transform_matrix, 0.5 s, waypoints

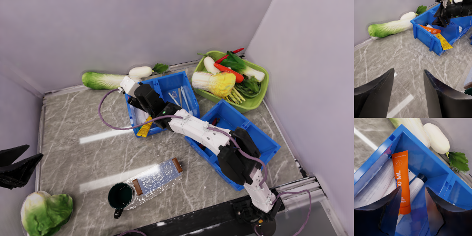R 545 42 135, 82 34 -45, 54 -74 41, 43. L 334 366 308, 76 -63 -17, -64 -77 0, 50. Camera 140 -4 758, 39 -10 -91, -25 -97 0
right matrix: 0.195 0.535 0.822 0.545 0.578 -0.740 0.345 0.042 0.793 0.407 -0.454 0.135; gripper: 0.043
left matrix: 0.131 -0.636 0.760 0.334 -0.109 -0.772 -0.627 0.366 0.985 0.000 -0.170 0.308; gripper: 0.050

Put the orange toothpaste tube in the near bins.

right matrix: 0.140 0.550 0.824 0.548 0.569 -0.725 0.387 0.056 0.810 0.415 -0.415 0.141; gripper: 0.044
left matrix: 0.130 -0.637 0.760 0.334 -0.109 -0.771 -0.627 0.366 0.985 -0.001 -0.170 0.308
